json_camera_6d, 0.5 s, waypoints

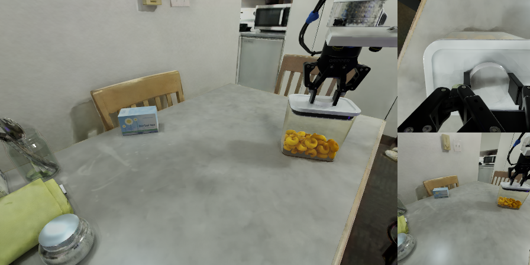R 332 -87 513, 1 85 53, -96 -14 24, 49. Camera 376, -2 -85 -53
{"arm": {"position": [0.332, -0.087, 0.513], "rotation": [-0.277, 0.515, -0.812, -0.961, -0.137, 0.241], "gripper": 0.049}}

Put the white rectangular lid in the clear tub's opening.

{"arm": {"position": [0.333, -0.079, 0.523], "rotation": [-0.276, 0.510, -0.814, -0.961, -0.127, 0.246], "gripper": 0.070}}
